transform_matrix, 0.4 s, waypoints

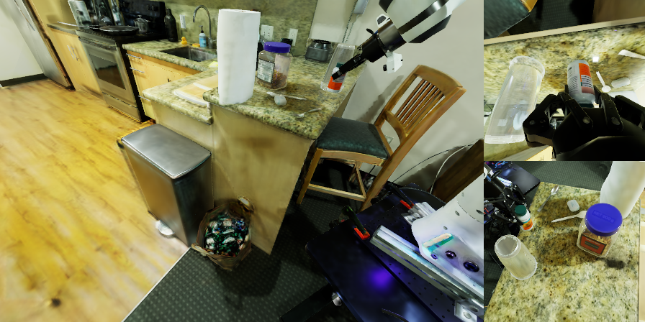R 570 -87 104, 60 23 -77, -35 94 0, 51. Camera 33 632 319, 66 -38 -65, -46 -89 6
matrix: -0.722 -0.351 0.597 0.570 -0.268 0.936 0.227 -0.087 -0.639 0.004 -0.770 0.104; gripper: 0.051

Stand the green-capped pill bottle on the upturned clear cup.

matrix: -0.751 -0.286 0.595 0.598 -0.232 0.958 0.168 -0.116 -0.619 -0.012 -0.786 0.258; gripper: 0.010
